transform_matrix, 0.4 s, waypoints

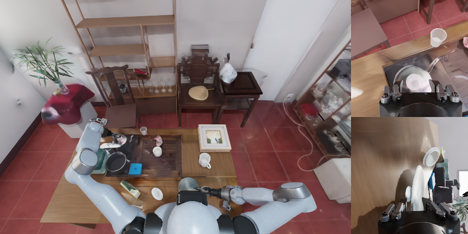R 287 -83 38, 24 90 -36, 14 34 93, 33. L 647 537 200, 43 -14 -89, -35 -94 -2, 57. Camera -55 37 1254, 65 2 -76, 1 -100 -2
right matrix: -0.961 0.141 0.239 0.287 0.273 0.335 0.902 -0.083 0.047 0.932 -0.361 0.038; gripper: 0.033
left matrix: 0.832 -0.346 0.434 0.647 -0.316 -0.938 -0.144 0.537 0.457 -0.017 -0.889 0.200; gripper: 0.057

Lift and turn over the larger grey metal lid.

right matrix: -0.963 0.136 0.232 0.288 0.265 0.333 0.905 -0.083 0.046 0.933 -0.357 0.040; gripper: 0.000
left matrix: 0.832 -0.346 0.435 0.647 -0.315 -0.938 -0.144 0.537 0.458 -0.017 -0.889 0.200; gripper: 0.058
